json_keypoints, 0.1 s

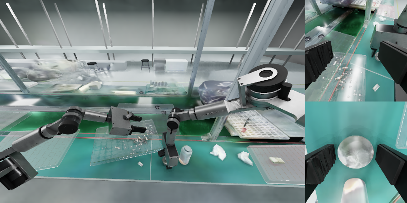R 591 -87 27, 0 0 -100, 99 15 0, 66. L 679 60 225, 29 -80 -53, -94 -35 0, 72. Base. Camera 291 -1 639, 82 0 -57, 0 -100 0
{"right": {"points": [590.9, -86.5, 147.2, 548.3, -93.4, 27.2, 633.7, -80.4, 27.2]}, "left": {"points": [643.4, 155.1, 288.1, 635.4, 43.6, 224.7, 721.7, 75.4, 224.5]}, "base": [0.0, 0.0, 0.000]}

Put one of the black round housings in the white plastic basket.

{"right": {"points": [591.0, -86.7, 169.1, 548.5, -91.5, 49.1, 633.5, -81.1, 49.1]}, "left": {"points": [643.4, 155.0, 288.3, 635.5, 43.5, 224.9, 721.7, 75.4, 224.7]}}
